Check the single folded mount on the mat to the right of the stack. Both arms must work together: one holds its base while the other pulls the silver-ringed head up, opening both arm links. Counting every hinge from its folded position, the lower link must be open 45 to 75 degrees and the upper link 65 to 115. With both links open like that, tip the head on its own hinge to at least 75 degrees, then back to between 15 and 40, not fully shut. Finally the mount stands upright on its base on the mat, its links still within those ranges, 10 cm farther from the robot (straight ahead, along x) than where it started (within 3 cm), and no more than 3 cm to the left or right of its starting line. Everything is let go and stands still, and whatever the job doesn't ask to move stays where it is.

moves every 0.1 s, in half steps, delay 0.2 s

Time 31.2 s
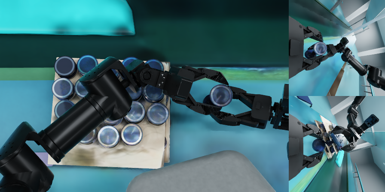C578 R546770302406523524530528591057e603711214 L556751302588544484470528409061e439706251

R514498510519500478490 L492518493482502524490
R514498508516500480490 L492518493483500522490
R514494510515500484490 L492516493488500519490
R512494510512500487490 L492518493489502517490
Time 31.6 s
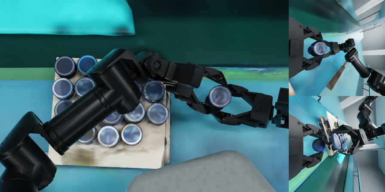C578 R548772304410534527533512594057e606710210 L555752301581555478467512406061e441704256

R510494509508500494490 L491516495493502510490
R508492507 L491514495496500505490
R507494504 L490516493
R507494504 L490516493
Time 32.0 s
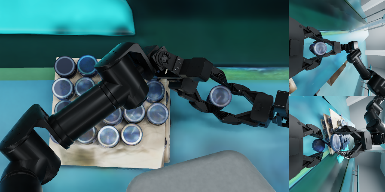C578 R549772304412538529533504594057e608709209 L555753301577559475466504406061e443702258

R507494506 L489516495
R505496506 L489518495
R505496506 L489516495
R503496505 L489516495
R501494504 L490514497
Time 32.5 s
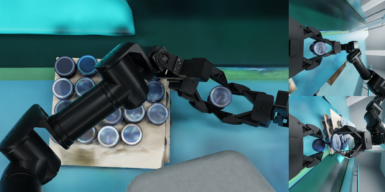C578 R549772304413539529533504594057e608709209 L555753301577559475466504406061e443702258

R499496502 L492512498
R499496502 L492512498
R499496502 L492512498
L494512498
L494512498
L494512498
L494512498
R498498501501500498490 L494512498
L494512498498500506490
R500500500 L494512498
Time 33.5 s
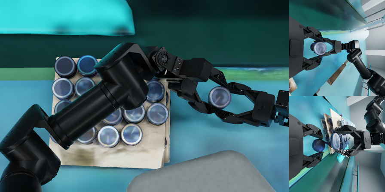C578 R550771305413539529533503594057e608709209 L555753301577559475466504406061e443702258

R501504498 L497508497
R501504498 L499506498
R501504498 L499506498
L498504499
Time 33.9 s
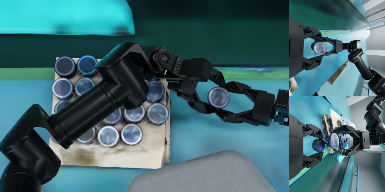C578 R550771305413539530533503594057e608709209 L554754300575560474466503406061e443702259

hold
hold
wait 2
L500500500500500500526
R499500502 L502498501501500498526
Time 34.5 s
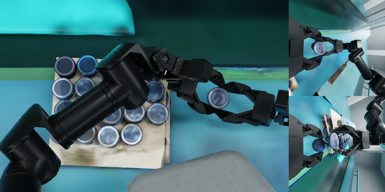C578 R550771305413539529533503594057e608709209 L554755300575561474466502406061e443702258

L502498501501500498524
L503494503501500498511
R500514500500504500490 L487484509
R501528502500508500490 L471474512
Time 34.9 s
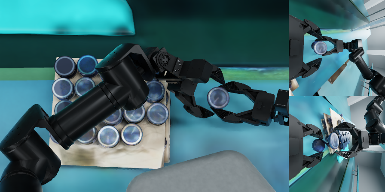C578 R550771305413539530533503594057e608709209 L554755300575561474465502406085e443702258

R500546500500510500490 L453464524
R499556498500510500490 L445458525
R497542497498508499490 L458468523
R498538499498508499490 L467468519
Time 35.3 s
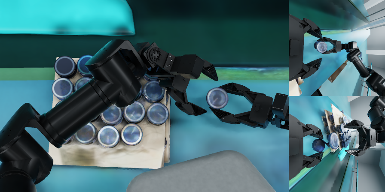C578 R550777306415539535538501592057e605710209 L547751302575561473465501406087e438701259

R499536502501508498490 L471462514
R497538497498506499490 L470462518
R496526499500504500490 L477470514
R498524499500506500490 L489484507
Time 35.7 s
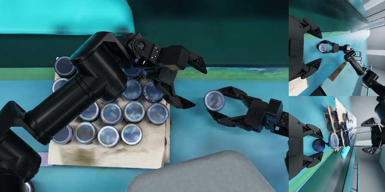C578 R550785306417540540544501590057e602712210 L540745305575561473465501406087e433698259

R498524499 L499490504
R499522498500504500490 L501494502
R499518502 L501494502
R498518499498504499490 L501494502
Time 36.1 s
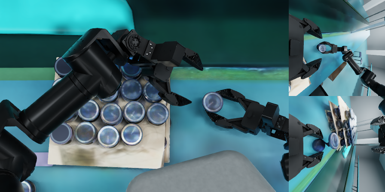C578 R550789306419540543547501588057e599713212 L537743306575561474466502406087e431697259

R498516499 L501494502
R497516497500502500490 L501494502
R499514498 L500496500
R496508499
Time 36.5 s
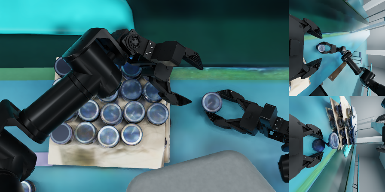C578 R550792306420540545549501587057e598714213 L538742306575561474466502406087e431697259

hold
hold
hold
hold
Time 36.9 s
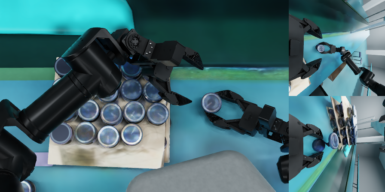C578 R550793306420540545549501587057e597714214 L538742306575560474465502406087e431697259

R499502498500500500531
R499502498500500500531
R499502498498500499528
R501500498500500500513
hold
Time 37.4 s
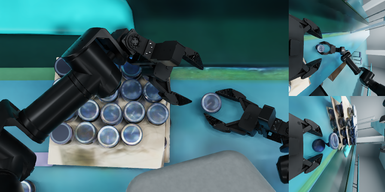C578 R549794306420540545550501587085e597714214 L538742306575560474465502406087e431697259

hold
hold
hold
R514494494
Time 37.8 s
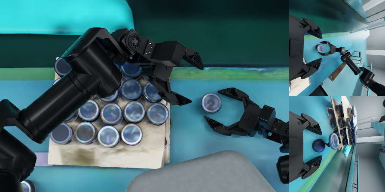C578 R549794306420540545549501587088e597714213 L538742306575560474465502406087e431697259

R527490487
R547480476
R555470470
R537482480
R532476482
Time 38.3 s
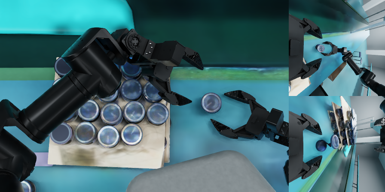C578 R555790303420539545549501587088e601712210 L538742306575560474465502406087e431697259

R538462478
R549450477
R540444477
R520464487
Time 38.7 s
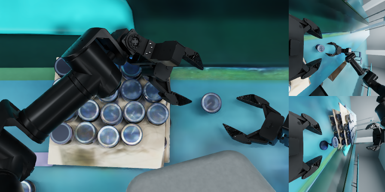C578 R563784298420540545550501587088e606709203 L538742306575560474465502406087e431697259

R508488494
hold
hold
hold
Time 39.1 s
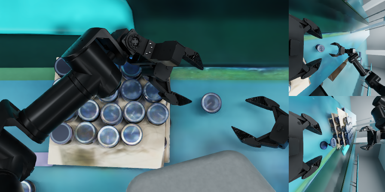C578 R567779296420540545549501587088e610706198 L538742306575560474465502406087e431697259

hold
hold
hold
hold
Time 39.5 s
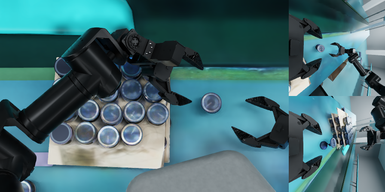C578 R567778296420540545549501587088e610706198 L538742306575560474465502406087e431697259

hold
hold
hold
hold
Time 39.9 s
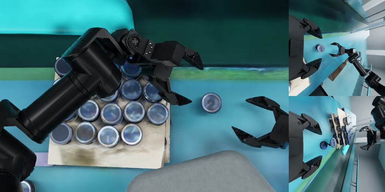C578 R567778296420540545549501587088e610706198 L538742306575560474465502406087e431697259

hold
hold
hold
hold
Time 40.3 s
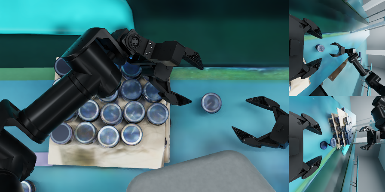C578 R567778296420540545549501587088e610706198 L538742306575560474465502406087e431697259

done
